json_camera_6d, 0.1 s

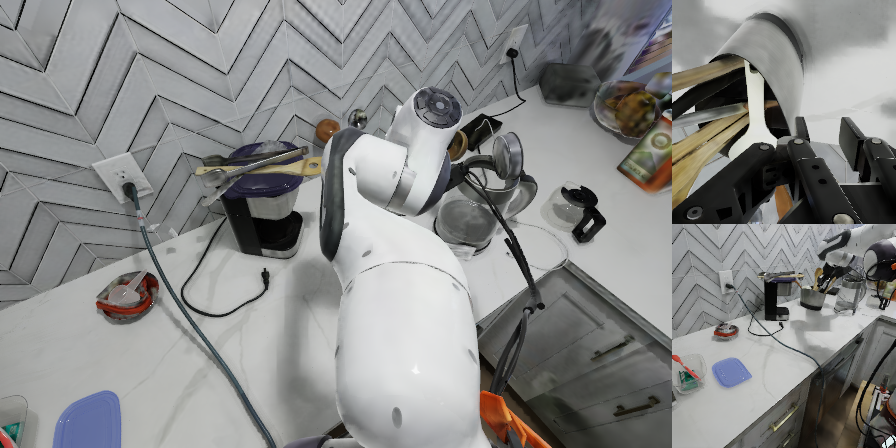R 111 -96 781, -7 19 98, -85 50 -16, 29. Camera 761, 0 -63 -78
{"arm": {"position": [0.111, -0.096, 0.781], "rotation": [0.524, 0.843, -0.122, -0.848, 0.504, -0.160], "gripper": 0.029}}

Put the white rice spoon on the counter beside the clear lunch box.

{"arm": {"position": [0.113, -0.114, 0.790], "rotation": [0.532, 0.841, -0.098, -0.841, 0.512, -0.172], "gripper": 0.030}}
